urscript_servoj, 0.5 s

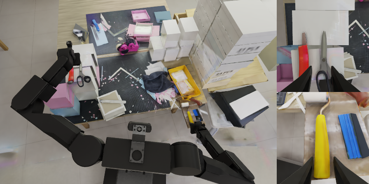R joints 13 59 27 -95 -54 -5 14, 322 -393 38, 67 17 -73, 25 -97 0, 36. L joints 98 -62 -91 88 89 40 -78, 509 436 411, 33 8 -94, 25 -97 1, 34. Camera -84 -2 1266, 45 3 -89, 10 -99 2
servoj([0.2270, 1.0378, 0.4710, -1.6520, -0.9388, -0.0951, 0.2382]) # right
rq_move(163) # right
servoj([1.7141, -1.0907, -1.5939, 1.5439, 1.5532, 0.7051, -1.3553]) # left
rq_move(169) # left

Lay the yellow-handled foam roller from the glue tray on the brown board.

servoj([0.4208, 1.1713, 0.3426, -1.8337, -1.0171, -0.1673, 0.2136]) # right
rq_move(160) # right
rq_move(166) # left
